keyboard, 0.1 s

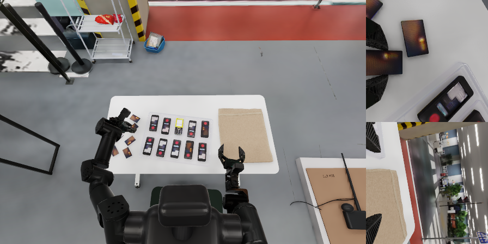R 280 1104 362, 13 12 98, 98 12 -14, 95. L -380 1233 523, 28 90 32, 74 0 -67, 43. Camera 1243, -1 91 42, 100 2 0

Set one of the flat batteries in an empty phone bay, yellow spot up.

L> r7 s2 q1 x7
